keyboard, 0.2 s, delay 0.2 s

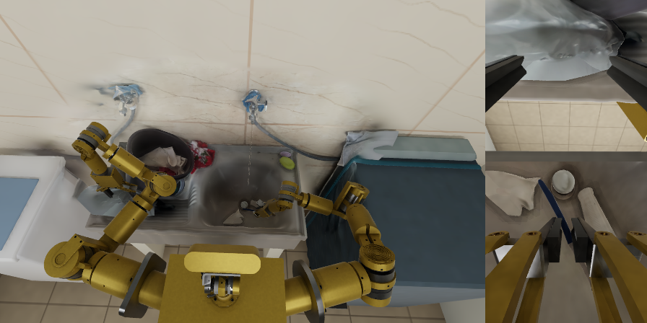R 109 1300 525, -23 93 30, 69 -7 72, 12. L -510 1059 489, -1 100 0, 100 1 -1, 91. Camera 1387, 2 84 54, 100 -2 0

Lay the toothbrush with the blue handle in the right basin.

R> r2 w2 x5
